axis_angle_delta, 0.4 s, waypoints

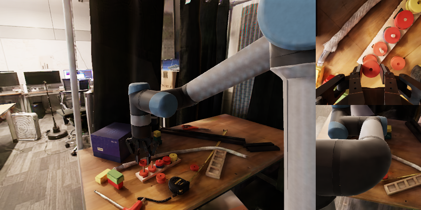R 494 165 80, 0 0 -100, -78 -62 0, 33. Camera -8 447 444, 79 -57 -24, -59 -81 -3

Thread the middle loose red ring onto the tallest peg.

position: -0.1 0.0 -0.4; rotation: -0.01 1.00 0.07 0.3; gripper: 0.0
